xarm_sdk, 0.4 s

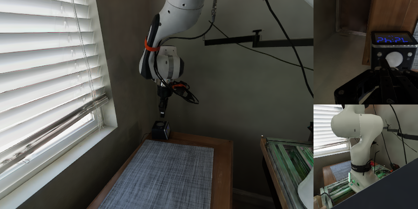R 505 -424 106, 12 1 -99, -8 100 0, 1. Camera 255 342 488, 32 -87 -37, -95 -32 -7
arm.set_servo_cartesian([505.0, -424.4, 105.6, -179.9, 7.1, -175.2])
arm.set_gripper_position(6)

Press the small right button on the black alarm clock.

arm.set_servo_cartesian([506.7, -429.6, 85.5, -179.8, 7.0, -175.1])
arm.set_gripper_position(4)
